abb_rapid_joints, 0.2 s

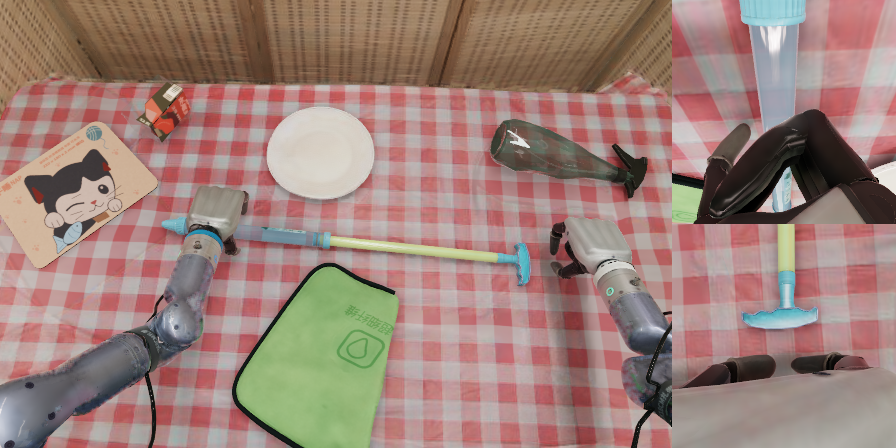R joints 46 -82 2 -45 -65 25 18, 515 -406 43, -2 35 -94, 100 -7 -5, 13, tips -4 97 107, -20 112 139, -26 79 95, -37 81 73, -56 79 71. L joints -71 -108 -17 -42 6 33 53, 556 151 13, -3 -34 -94, 100 -7 0, 64, tips 17 81 128, 31 136 140, 29 79 81, 42 79 67, 57 78 57. Camera 248 -13 861, 36 -1 -93, 3 -100 3
T_ROB_R: MoveAbsJ [46.4,-82.2,1.5,-44.5,-65.3,24.6,18.3], vmax, fine, tool0;
T_ROB_R: g_MoveTo 13.4;
T_ROB_R: Set_thumb [-3.8,96.6,107.2];
T_ROB_R: Set_index [-19.9,111.5,139.1];
T_ROB_R: Set_middle [-25.6,79.4,94.6];
T_ROB_R: Set_ring [-37.0,81.0,72.9];
T_ROB_R: Set_little [-56.2,79.3,71.3];
T_ROB_L: MoveAbsJ [-70.6,-107.8,-17.1,-41.8,6.3,32.6,53.2], vmax, fine, tool0;
T_ROB_L: g_MoveTo 63.8;
T_ROB_L: Set_thumb [16.6,81.0,128.4];
T_ROB_L: Set_index [30.6,136.1,140.4];
T_ROB_L: Set_middle [28.7,78.8,80.6];
T_ROB_L: Set_ring [41.8,78.6,67.5];
T_ROB_L: Set_little [57.1,77.8,56.8];

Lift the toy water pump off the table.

T_ROB_R: g_MoveTo 11.2;
T_ROB_R: Set_thumb [-3.8,96.6,107.3];
T_ROB_R: Set_index [-19.9,111.6,139.2];
T_ROB_L: MoveAbsJ [-70.4,-108.5,-17.1,-40.6,6.7,32.2,52.8], vmax, fine, tool0;
T_ROB_L: g_MoveTo 58.3;
T_ROB_L: Set_thumb [16.6,80.9,128.5];
T_ROB_L: Set_index [30.6,136.2,140.4];
